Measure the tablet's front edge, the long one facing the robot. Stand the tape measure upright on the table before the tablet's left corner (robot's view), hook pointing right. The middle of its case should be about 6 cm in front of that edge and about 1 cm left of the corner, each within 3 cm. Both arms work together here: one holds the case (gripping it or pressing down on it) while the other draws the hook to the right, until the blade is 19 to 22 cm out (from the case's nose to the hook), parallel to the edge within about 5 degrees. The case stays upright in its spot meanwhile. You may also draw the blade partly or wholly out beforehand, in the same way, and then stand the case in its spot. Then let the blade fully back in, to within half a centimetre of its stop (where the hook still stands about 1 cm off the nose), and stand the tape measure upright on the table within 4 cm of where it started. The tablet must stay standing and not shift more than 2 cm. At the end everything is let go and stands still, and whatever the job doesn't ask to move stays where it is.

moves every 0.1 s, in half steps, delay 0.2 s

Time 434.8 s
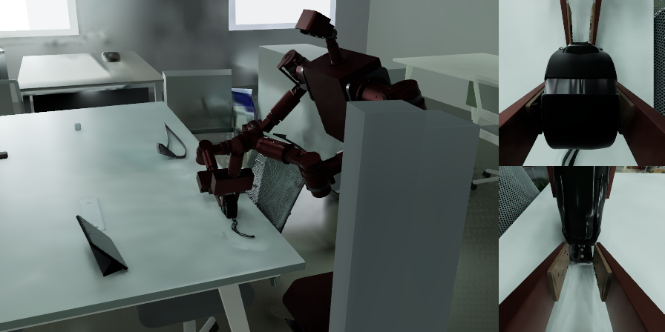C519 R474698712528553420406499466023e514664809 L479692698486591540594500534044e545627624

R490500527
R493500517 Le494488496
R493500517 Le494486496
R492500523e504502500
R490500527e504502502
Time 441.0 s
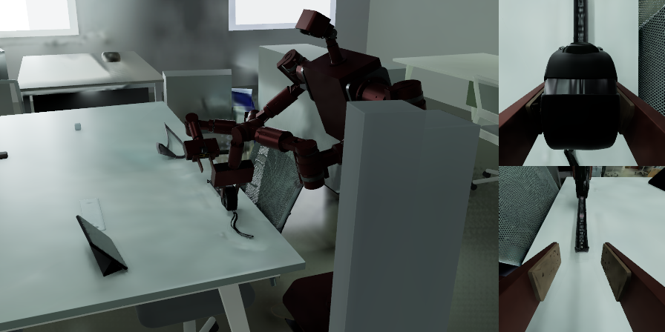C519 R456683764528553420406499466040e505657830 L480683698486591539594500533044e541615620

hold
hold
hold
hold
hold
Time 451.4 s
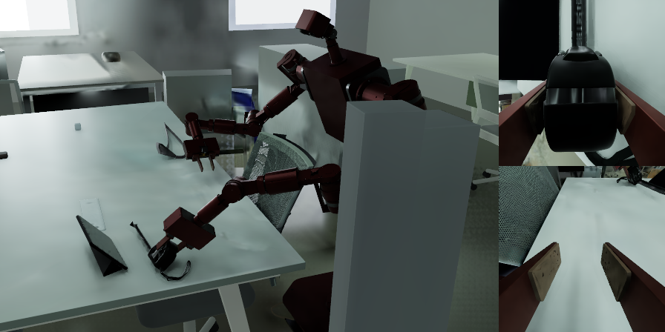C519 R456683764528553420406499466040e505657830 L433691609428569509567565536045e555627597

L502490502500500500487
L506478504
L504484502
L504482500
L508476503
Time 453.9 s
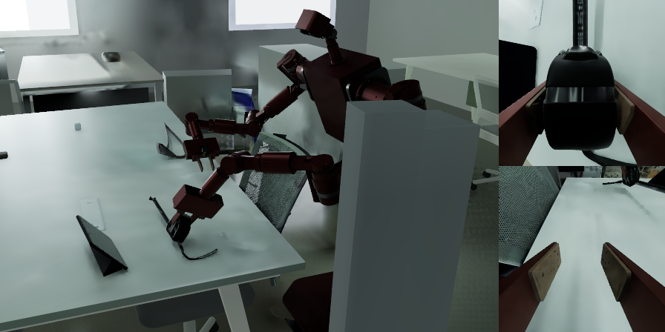C519 R456683764528553420406499466040e505657830 L443685650446580526581541542044e549620603

L646502686504514452490e463456585
L626500632499512462490e475466568
L581500573496508478490e487478543
L530500524497504492490e495492518
L504500504
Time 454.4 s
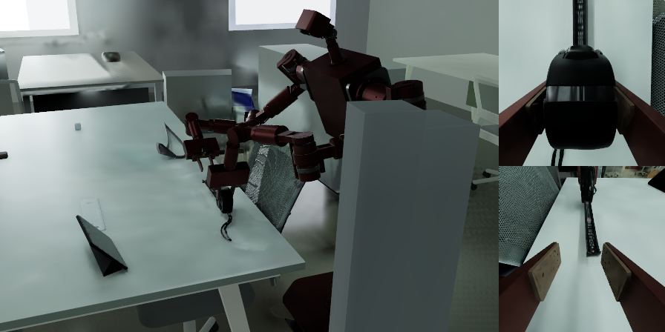C519 R456683764528553420406499466040e505657830 L477686700487592537594500533044e538610623

L500500500
hold
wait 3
R502502478e500502494
R510508423504502502500e504508476
R527512362506502502500e507514458
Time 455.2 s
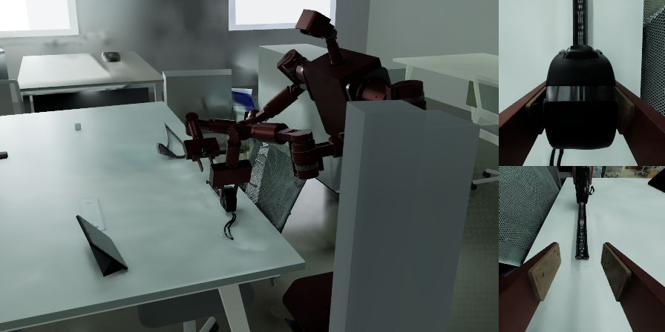C519 R456683763528553420406499467040e506657829 L479686701489593536594499533044e538609626

R552506322e510516449
R575496315498498502500e510514447
R583488342494496500500e509512457
R562490399494496498500e506506472
R525494462e501502488
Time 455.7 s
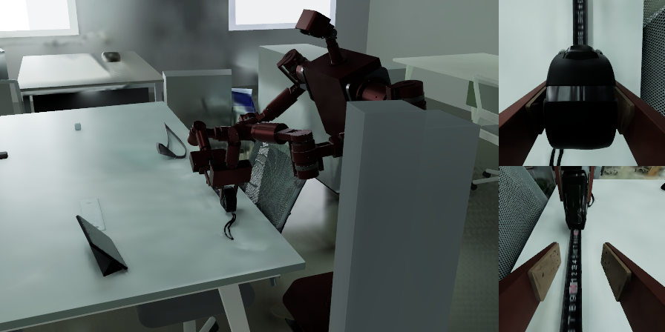C519 R468684725527555421405499468040e508660820 L479686701489593536594499533044e538609626

R502500494
R500500500
hold
hold
R501506490500500500473
R504512478500500500473
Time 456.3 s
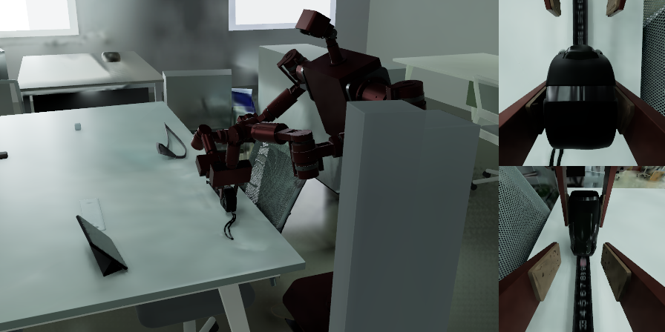C519 R474683716529553420406499466040e508661816 L479686701489593536594499533044e538609626

R503508482500500500491
R503506484500500500490
R505506482500500500491e514506473
R505504484500500500495e516506471
R505502488
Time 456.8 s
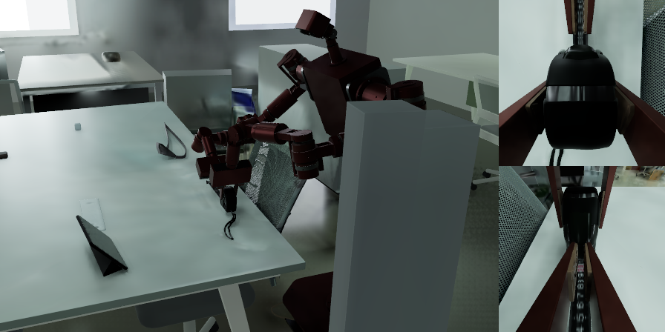C519 R474685712528553420406500467003e509661814 L479686701489593536594499533044e538609626

R505500490
R505500490
R502500494
hold
hold
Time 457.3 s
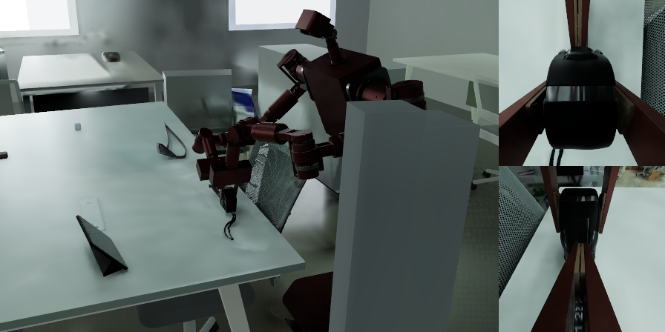C519 R475685709528553420406499467000e510662810 L479686700489593536594499533044e538609625

hold
hold
hold
hold
hold
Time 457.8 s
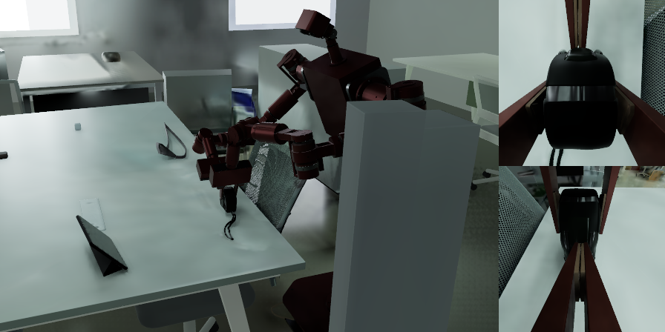C519 R475685709528553420406499467000e510662810 L479686700489593536594499533044e538609625

R497498510500500500514
R492498519500500500506
R492500519e508504497
R493498517500500500519e509504493
R495498516500500500522
R495498516500500500505
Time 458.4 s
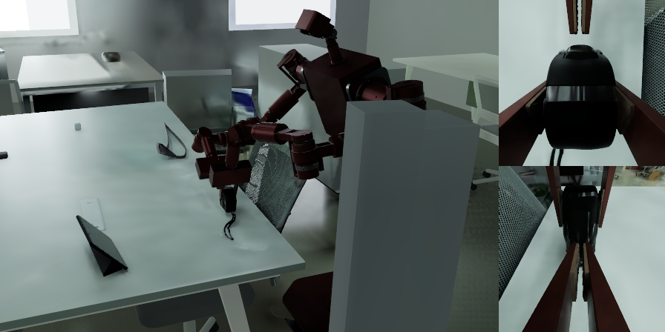C519 R474685712528553420406500467011e511662810 L478686700489593536594499533044e538609625

R497498514
R495498510
R495492514500500500518
R492486519500500500518e502500498
R493486517e504500494
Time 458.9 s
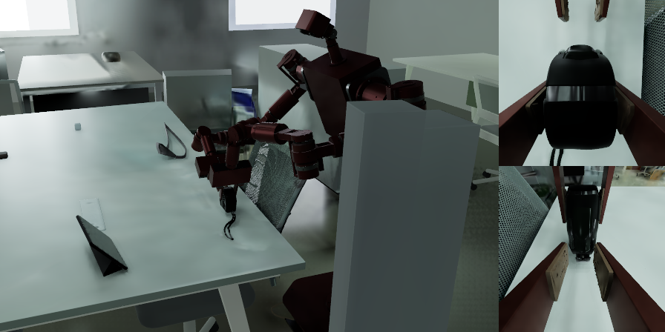C519 R473684715529553420406500466031e511662811 L478686700489593536594499533044e538609625

R495486514500502500507
R497480510500500500507
R498488506
R498498502
hold
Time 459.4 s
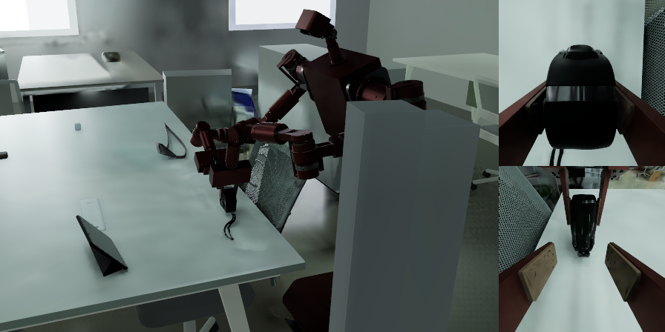C519 R472680719529553420406500466049e511662811 L478686700489593536594499533044e538609625

hold
L501502490
L500504480
L500504480
L501504482
L501504482
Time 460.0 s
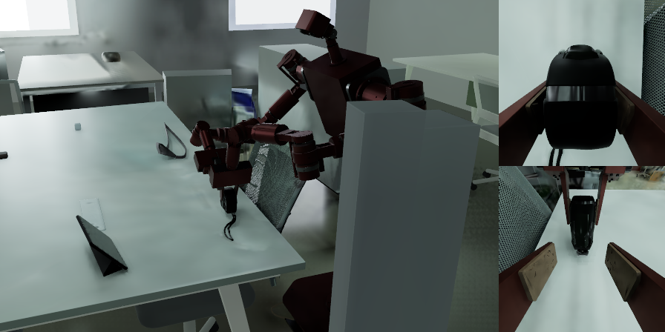C519 R472680719529553420406499466049e511662811 L479686698489593536594498533044e538609624

L500506480
L499504484
L499502490
L501504490
L501506488
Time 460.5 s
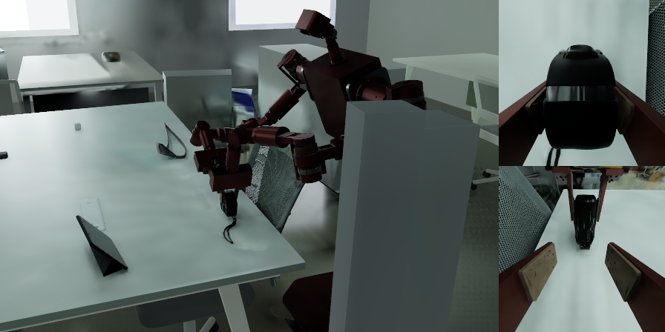C519 R472680719529553420406499466049e511662811 L479687694489593536594498533044e539610620

L499504490
L499504492
L501504492
L501504492
L501504492
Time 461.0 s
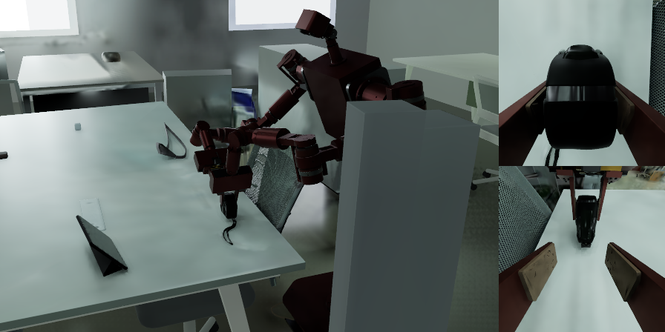C519 R472680719529553420406499466049e511662811 L479688692489593536594498533044e540610618

L500504494
L500502496
L498502498
L498504498
L500504498
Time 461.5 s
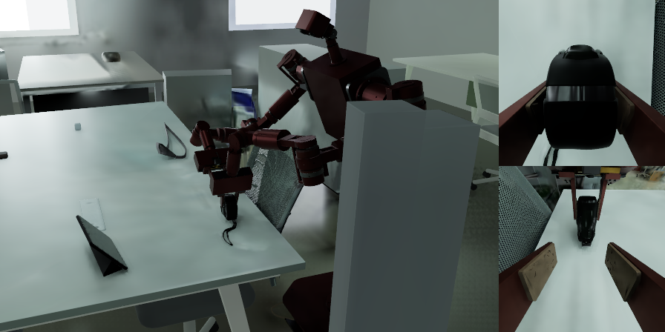C519 R472680719529553420406499466049e511662811 L479689691489593536594498533044e540611617

L500504498
L500504496
L500506496
L498506498
L500504498
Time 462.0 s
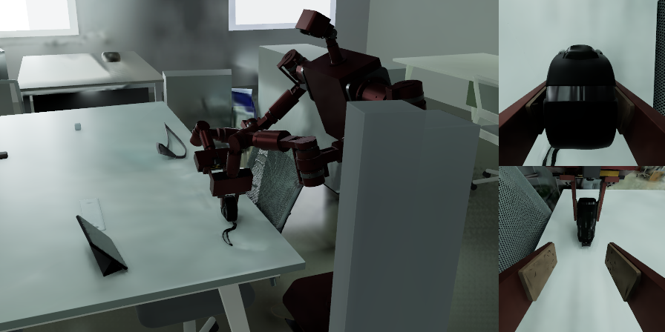C519 R472680719529553420406499466049e511662811 L480690690489593536594498533044e540611617

L500504498
L500504498
L500504498
hold
hold
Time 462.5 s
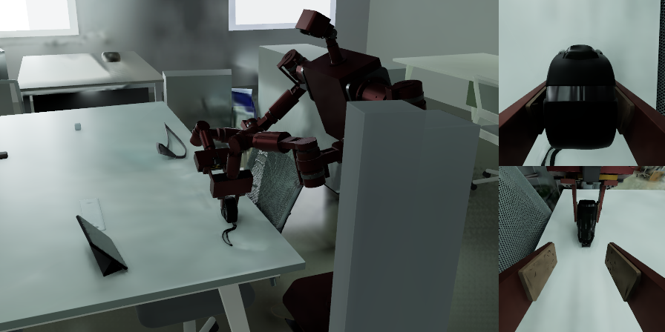C519 R472680719529553420406499466049e511662811 L480691690489593536594498533044e540612617

hold
hold
hold
L500502500500500500520
L500500500500500500520
L500500500500500500506
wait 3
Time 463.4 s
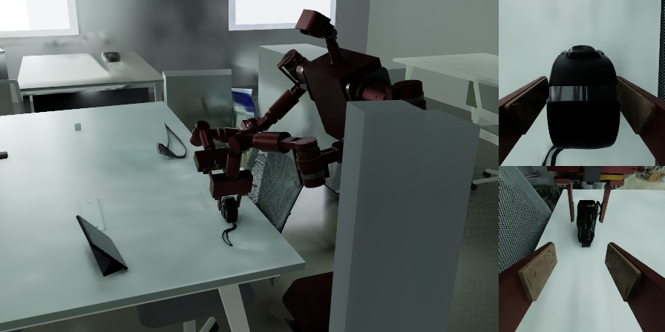C519 R472680719529553420406499466049e511662811 L479691690489593536595499533063e540612617

L500488500
L500476500
L500474500
L500474498500500500506
L498472498500500500506
L498470500
L500480500
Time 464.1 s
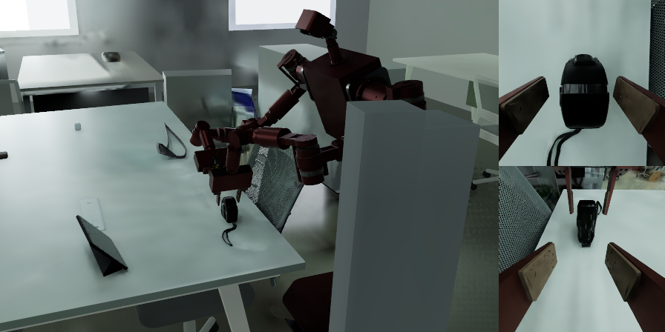C519 R472680719529553420406499466049e511662811 L479685689488592536595499532068e540609616

L500482500
L500476500
L500470500
L500480500
L500482500500500500506
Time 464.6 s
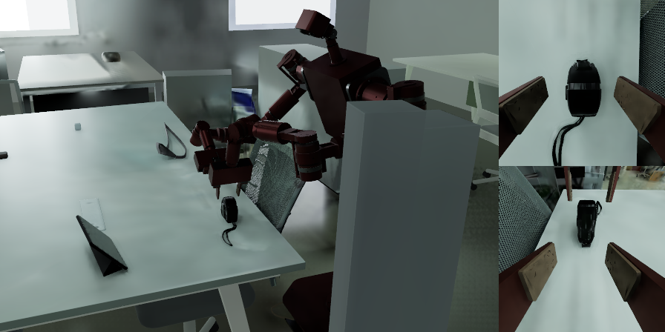C519 R472680719529553420406499466049e511662811 L479679690488592536595499532069e539606615

L500476500500500500506
L498478500
L498490500
hold
hold
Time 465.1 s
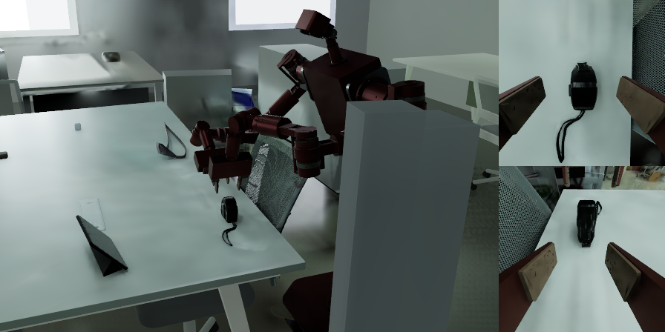C519 R472680719529553420406499466049e511662811 L479674689488592536595499532074e539603614

hold
hold
hold
hold
hold
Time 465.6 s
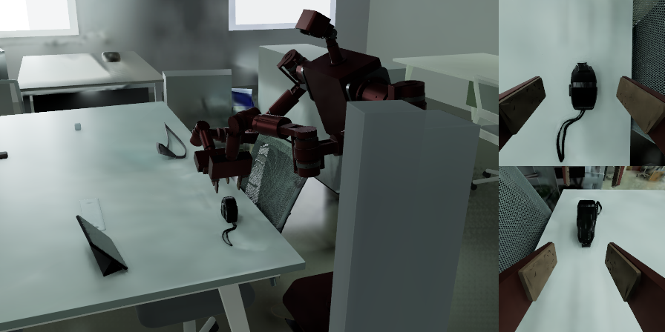C519 R472680719529553420406499466049e511662811 L479674689488592536595499532074e539603614

hold
hold
hold
hold
hold
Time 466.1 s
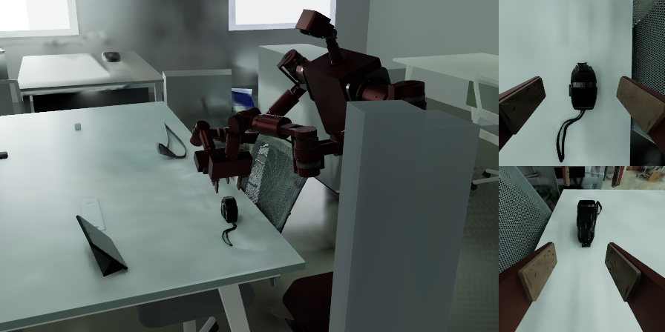C519 R472680719529553420406499466049e511662811 L479674689488592536595499532074e539603614

hold
hold
hold
hold
hold
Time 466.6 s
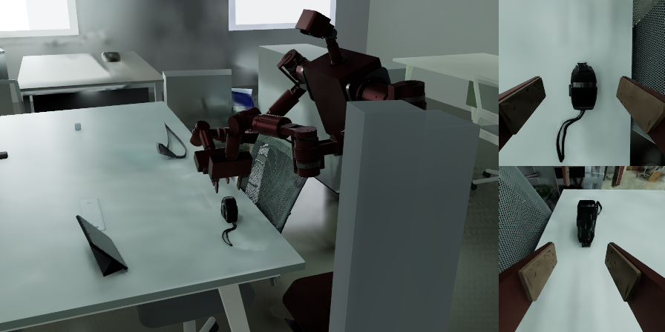C519 R472680719529553420406499466049e511662811 L479674689488592536595499532074e539603614

done
